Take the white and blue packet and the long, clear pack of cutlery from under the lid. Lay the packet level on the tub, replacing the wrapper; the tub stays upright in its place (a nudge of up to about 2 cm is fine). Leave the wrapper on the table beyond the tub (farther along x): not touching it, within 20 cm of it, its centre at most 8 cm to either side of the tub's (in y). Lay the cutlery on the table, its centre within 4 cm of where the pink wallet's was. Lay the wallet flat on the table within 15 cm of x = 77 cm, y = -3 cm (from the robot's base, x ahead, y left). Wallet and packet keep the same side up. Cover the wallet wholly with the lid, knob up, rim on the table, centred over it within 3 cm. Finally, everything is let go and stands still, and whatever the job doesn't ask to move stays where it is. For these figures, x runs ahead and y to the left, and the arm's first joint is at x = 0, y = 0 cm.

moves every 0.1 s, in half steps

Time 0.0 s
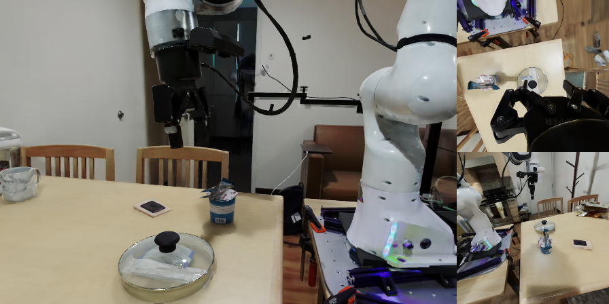C513 R484529373515598491463497407089e586421387

R503510523502510500486
R507518545502520500486
R510530572504534500488
R512538588506544503500
R510530570506536503500
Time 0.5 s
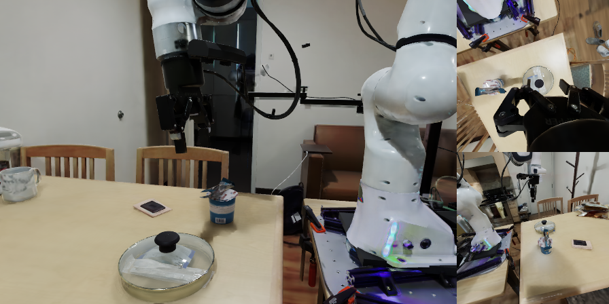C513 R485533382515598490449498414074e586421388

R512528568508538503500
R514526568510544503500
R516528574509550505500
R517530582511552505500
R519530583512554503500
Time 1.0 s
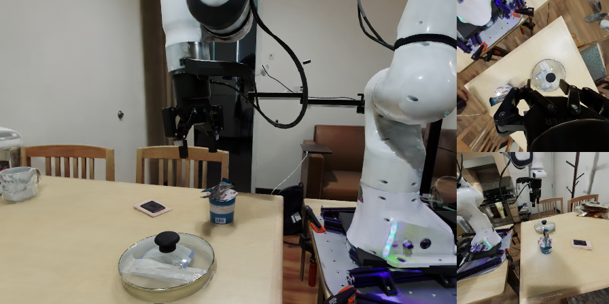C513 R486539394511599489427500431074e586421389

R519528581512554503500
R519526577512554503500
R517526576512554503500
R518526574512556503500
R518526574512556503500
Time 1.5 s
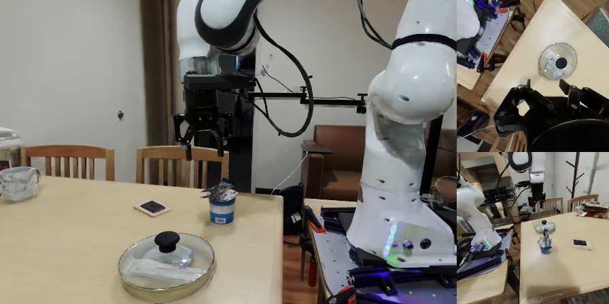C513 R488544407507599490408502460074e586421389

R517528576512554503500
R517530576512554501500
R517532578512554501500
R515534578510554501500
R515536580510554501500
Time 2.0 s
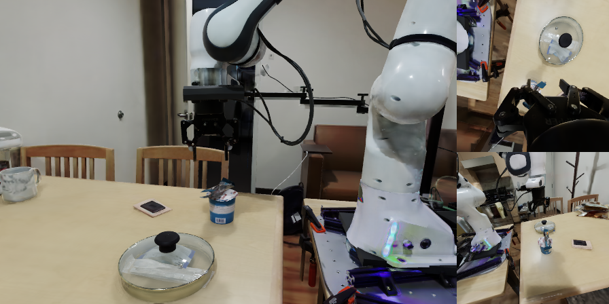C513 R490549421503600493400503494074e584421391

R515538582510554501500
R515542584510556501500
R516544588510556501500
R517546584510548501500
R516546576508540501500
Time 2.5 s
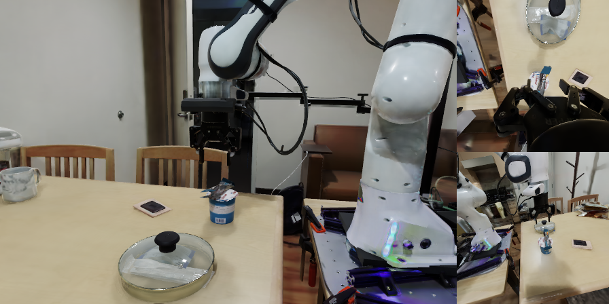C513 R493556436500600497404501527074e579421395

R513540564506532499500
R510534553506526499500
R504522537504518498500
R501518530504510500500
R499516528504504500500
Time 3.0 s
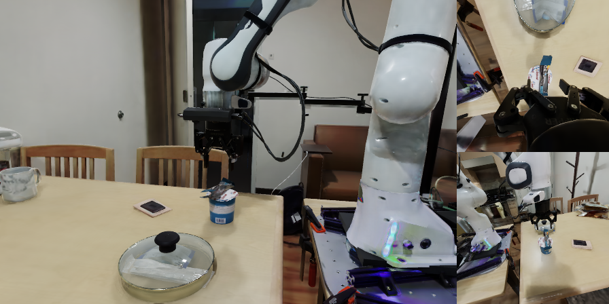C513 R494561443500600498408501539074e574422398

R501516528
R501516528
R501516528
R501516526
R501516526
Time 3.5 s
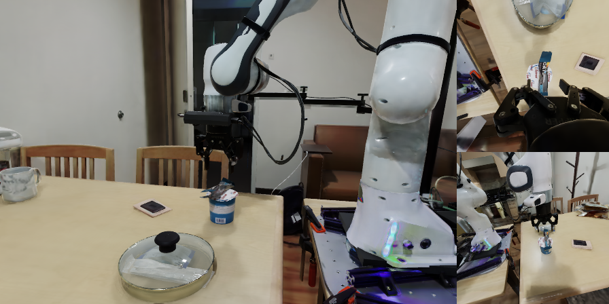C513 R495564446500600499408501540074e572422400

R501512522
R502508520
R500504516
R500502514
R500502514
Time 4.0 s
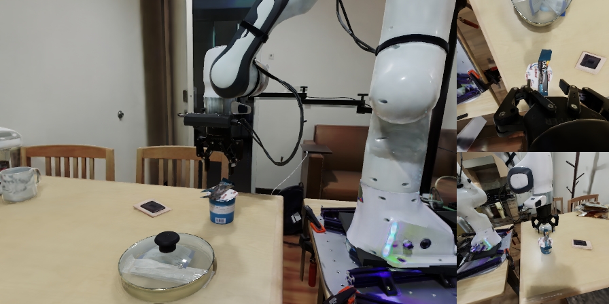C513 R495565447500600499409501541074e571423401

R500502514
R503502510
R501502508
hold
hold
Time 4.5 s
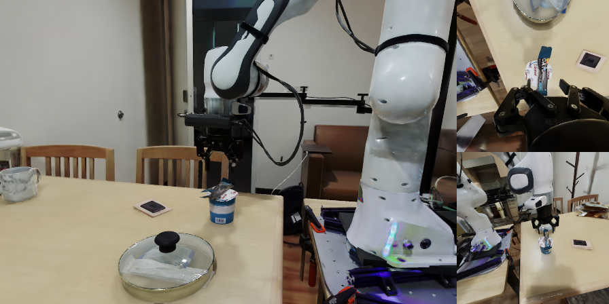C513 R495565448500600500408500540074e570423402

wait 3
R497514494
R495528491500502500500
R493542489
R495550487
R496546485
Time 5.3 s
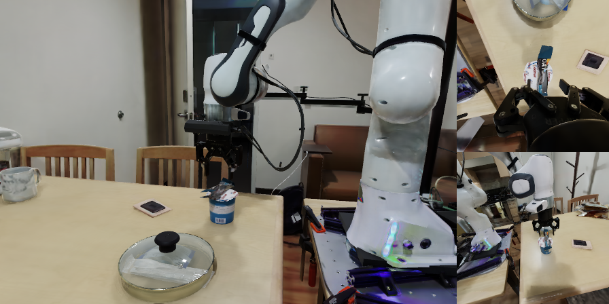C513 R494570449500600500408500539074e567424404

R496538485
R495530487
R495524487
R495522487
R495518489
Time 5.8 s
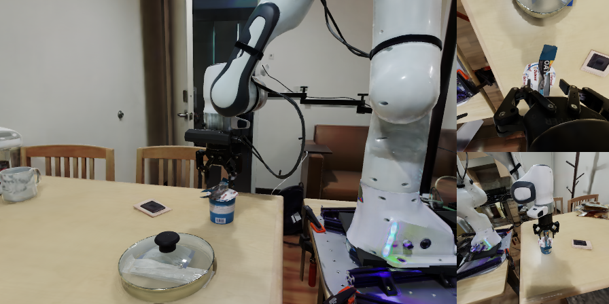C513 R494576448500600500408500539074e563426407

R495518489
R495518489
R495512489
R495508489
R495502489
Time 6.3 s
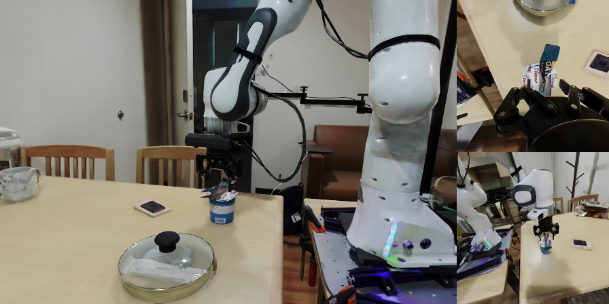C513 R495578448500600500408501539074e561427408

R493500489
R493498489
R493498489
R495500491
R499500494
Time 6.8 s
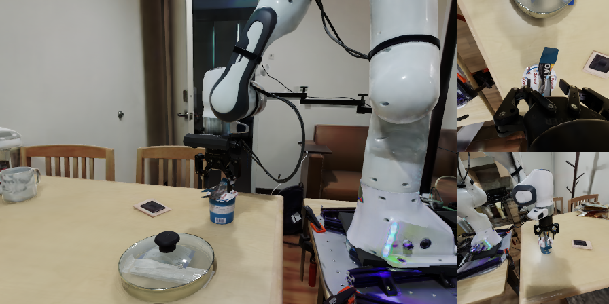C513 R494578447500600500408500540074e560427408

hold
hold
hold
hold
R502500500500502500460
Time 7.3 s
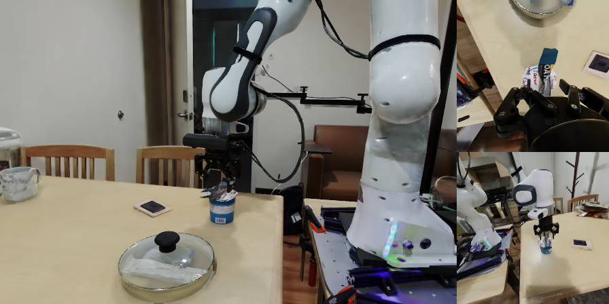C513 R494578447500600500409500540073e560427408

R502500500500502500460
R502498500500500500460
R502498500500500500460
R502498500500500500460
R502498500500500500460
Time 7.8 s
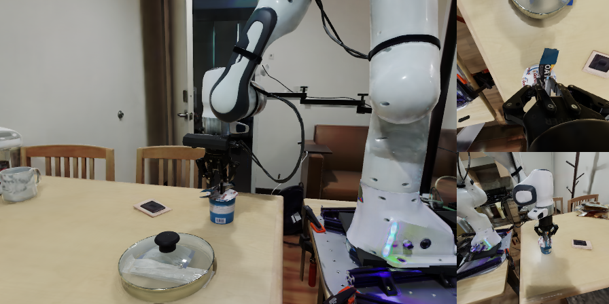C513 R494578447500600500409500541031e561427408

R498482500500500500469
R496466500500500500469
R486452496500500500469
R479442494
R485452490
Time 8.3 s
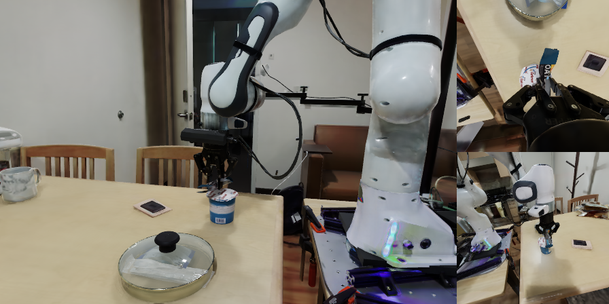C513 R491574448499600501409499541031e562426407

R491466491
R501480490
R505488493
R505490493
R505490493
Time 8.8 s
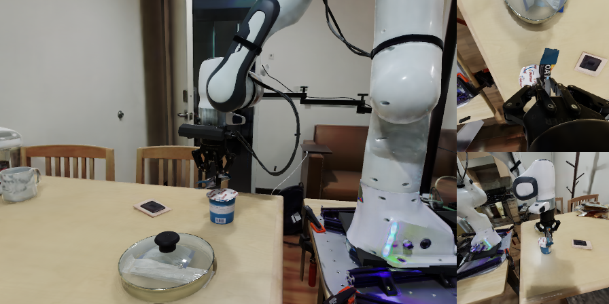C513 R490572447499600501409499541031e564425405

R503490494
R501490494
R498494496
hold
hold
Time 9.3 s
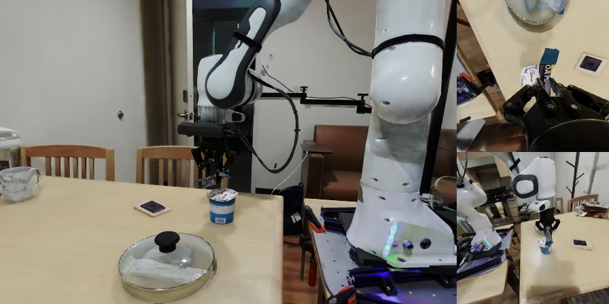C513 R491570446501600500409500541031e564425405

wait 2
R476502495
R451502492
R423504489
R405508487
R412514492
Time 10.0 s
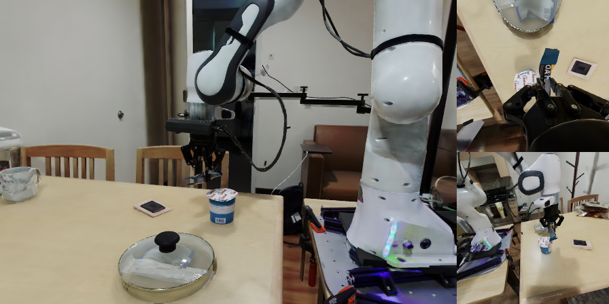C513 R481568444499600501409499541031e561426405

R420526495
R426532500
R435548503
R441562503
R455580505
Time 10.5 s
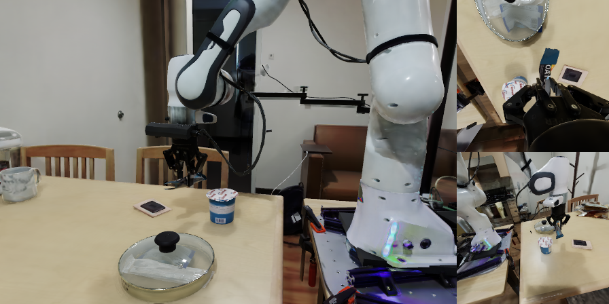C513 R470572442500600499409500541031e553430408

R465592506
R475602511
R480602514
R484594516
R486576517
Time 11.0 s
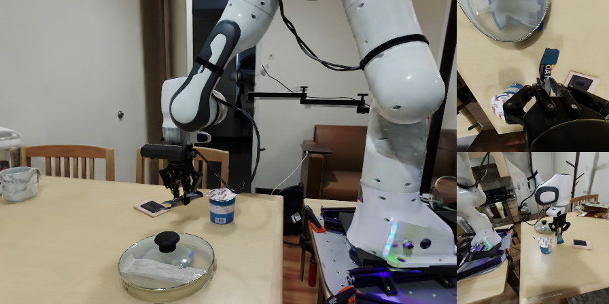C513 R468586440502600498409503542031e543437412

R486564517
R488554517506498505490
R488548517506498505490
R490544517506498503490
R492542517506498503490
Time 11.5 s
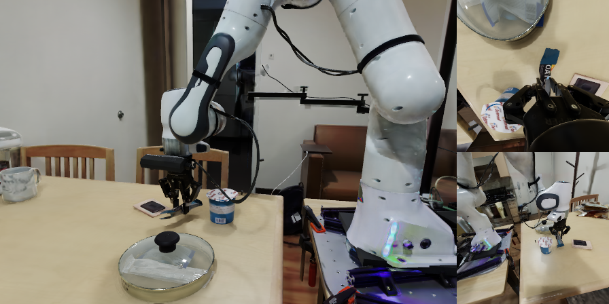C513 R467593441502600498409503541031e538441414

R492538517506498503490
R492538515506498505490
R492538515506498505490
R494536515504498504490
R494530515
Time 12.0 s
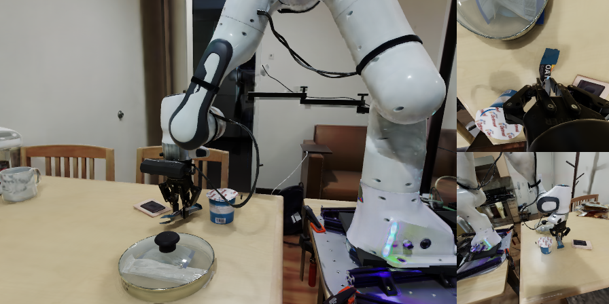C513 R467596441502600498409503541031e536443415

R494524515504498504490
R494520515506498505490
R494520515506498505490
R496518514
R499514508
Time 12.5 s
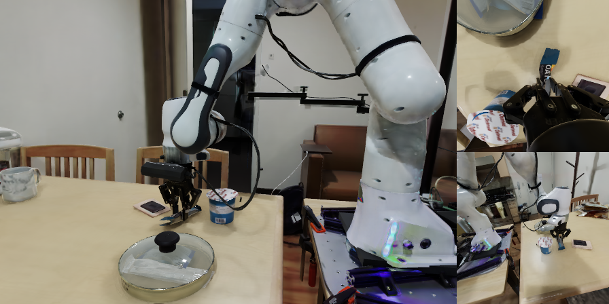C513 R466599442500600499409501541031e535445416

R500508502
R498500500
hold
hold
hold
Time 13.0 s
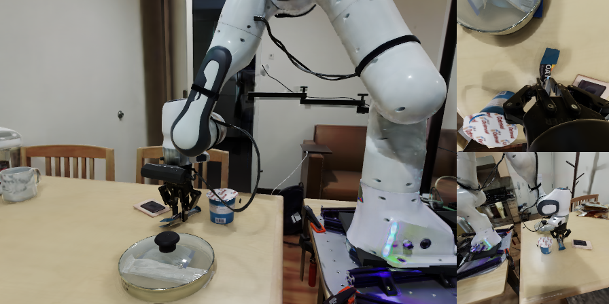C513 R466599443500600500409500541031e534445416

hold
hold
R502498500500500500540
R502498500500500500540
R502474500500500500540
R502450500500500500540
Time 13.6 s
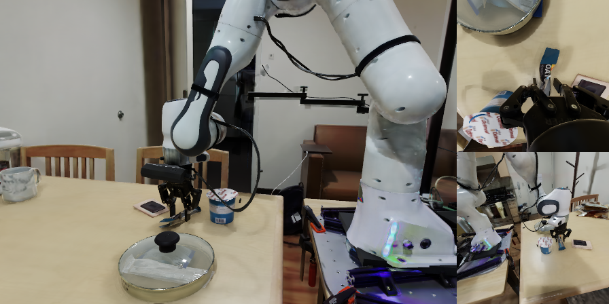C513 R465599443500600500409500541053e535445415

R498428502498486498540
R500412504498472498530
R497414508498456496521
R493422511496448496512
R488440517496444496500
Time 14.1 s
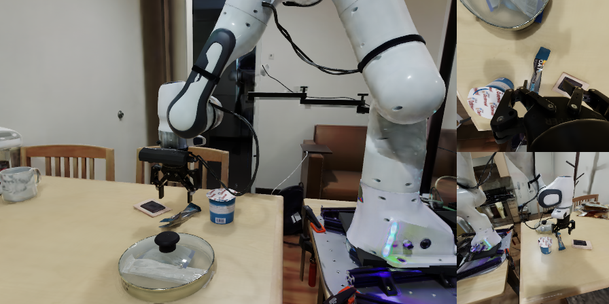C513 R462587445498600502403498523089e540440414

R484454520496442496500
R479470524496442496500
R477482524495440493500
R473492523495440493500
R469502525495440493500
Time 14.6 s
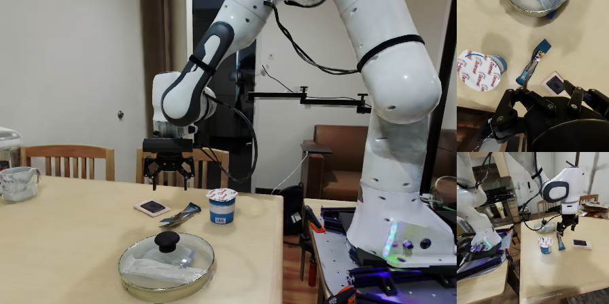C513 R457581451499600502401499488089e541440416

R467512526494440495500
R465518526494440495500
R465520526494440495500
R463522526494440495500
R463522528494440495500
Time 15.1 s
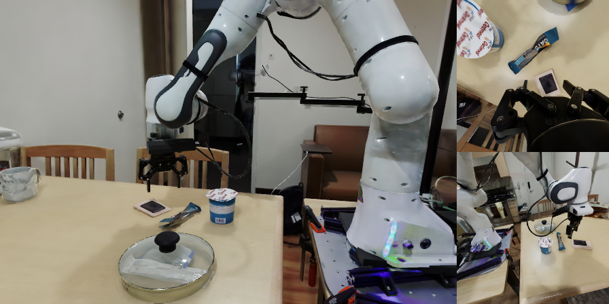C513 R450584456499600503411500454089e538445422

R461524528494440495500
R460526530494444495500
R463528528494450495500
R467526522494456495500
R472524517494468495500
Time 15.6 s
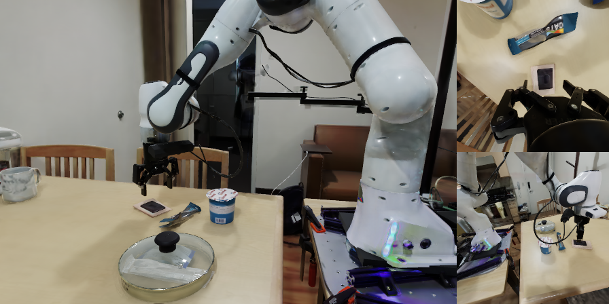C513 R444588462499600503429501429089e534452427

R478520514494476497500
R483518510494484497500
R487516509494486497500
R489514507494488497500
R489514507494488495500
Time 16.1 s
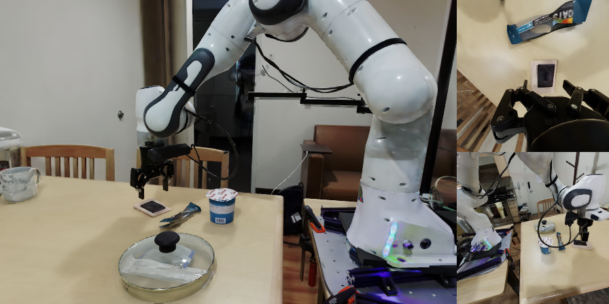C513 R441591464499600503435501424089e532456429

R491512505494490495500
R494508501494492495500
R498504500494492497500
R500502498494494497500
R502500496494494497500
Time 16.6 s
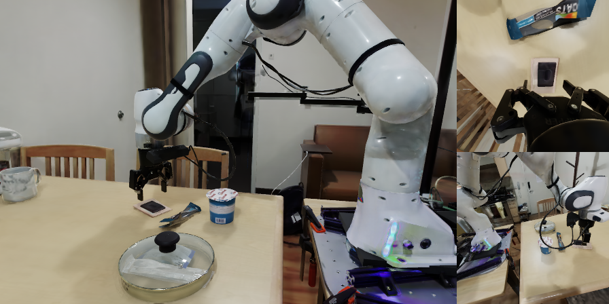C513 R440593465499600503437502423089e531458430

R502498496494494497500
R502498498494496497500
hold
hold
hold
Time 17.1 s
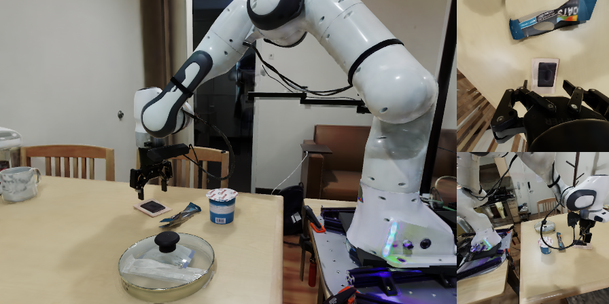C513 R440592465500600501438501421089e531459431

R498502496
R498502496
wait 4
R500514496
R499528494500504500500
R499532494
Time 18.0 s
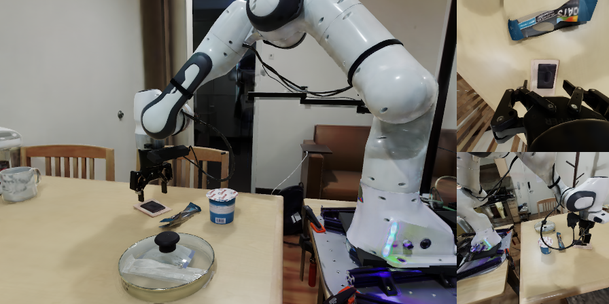C513 R440594464501600500439500421089e531460431

R496536496
R492532499502506502500
R490528503504506504500
R489526505504506504500
R489524507504506504500
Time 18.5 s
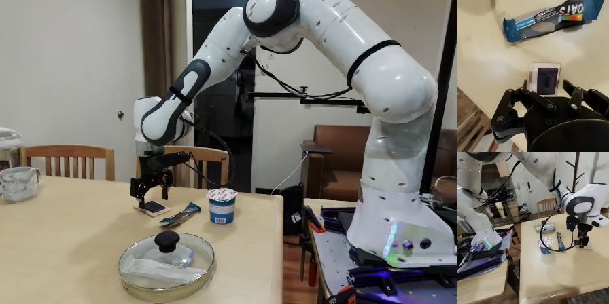C513 R441599463503600498438500421089e529463432

R489522507506504505500
R489522507506504505500
R489518507506504505500
R489512507506504505500
R489508507506504505500
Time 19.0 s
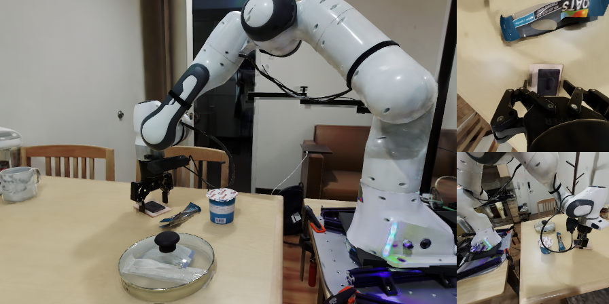C513 R441602463503600498438500421089e528465433

R489504507505504507500
R489504507505504507500
R493504505504504504500
hold
hold
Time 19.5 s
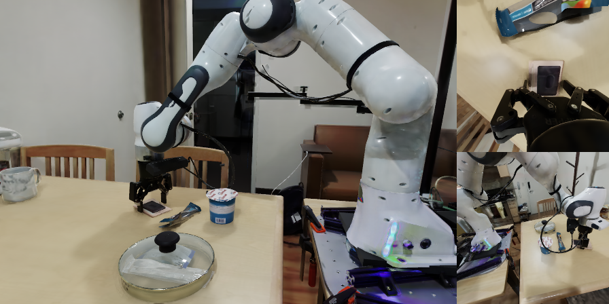C513 R439603464500600500437500423089e527465432

hold
R504498498
R504498498
R504498496
R504498498
R502498498
R502496498
R502496500
R502496500500500500460
R502496500500500500460
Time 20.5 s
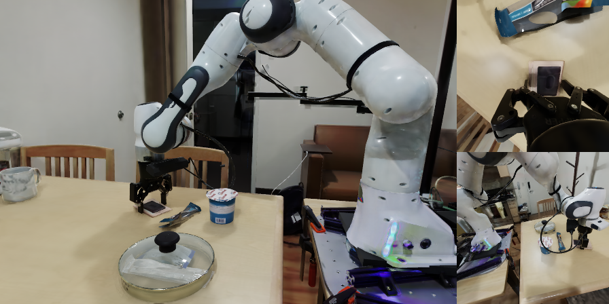C513 R439603464500600500437500423082e527465432

R502496500500500500460
R502496498500500500460
R502496498500500500460
R502496498500500500460
R500482498
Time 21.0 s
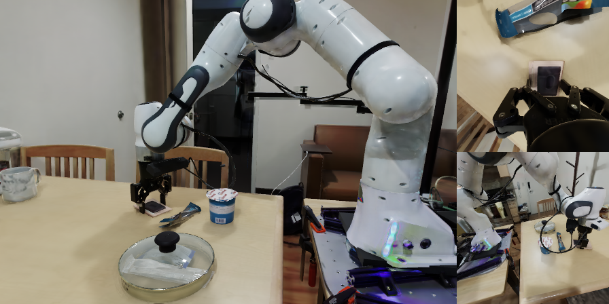C513 R440603464500600500437500423077e528465432

R498470496
R493458489
R492452481
R491454471
R492458463
